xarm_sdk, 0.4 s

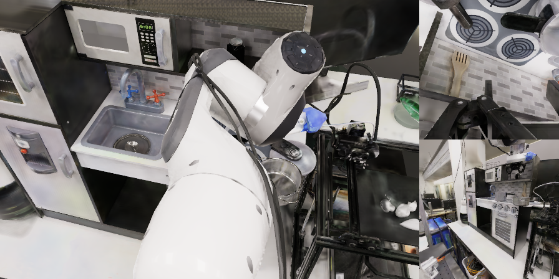R 700 -31 732, 55 23 -80, -43 90 -3, 63. Camera 51 -51 1294, 68 12 -73, 17 -99 0
arm.set_servo_cartesian([699.8, -30.6, 732.2, -177.7, 36.5, -153.0])
arm.set_gripper_position(611)

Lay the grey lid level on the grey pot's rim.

arm.set_servo_cartesian([701.9, -102.1, 710.5, -178.9, 33.8, -143.2])
